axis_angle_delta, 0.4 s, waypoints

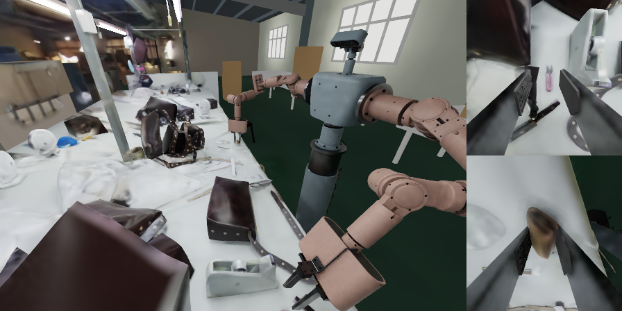R 353 -562 29, 0 0 -100, -82 58 0, 32. L 571 570 152, 55 -4 -83, -8 -100 0, 38. Camera 769 747 652, -24 -84 -48, -96 28 -1

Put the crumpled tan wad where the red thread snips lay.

right position: -0.2 0.0 -1.2; rotation: -0.78 0.48 0.40 0.3; gripper: 0.0
left position: -0.1 0.0 -0.3; rotation: 0.25 0.70 -0.67 0.5; gripper: 3.9
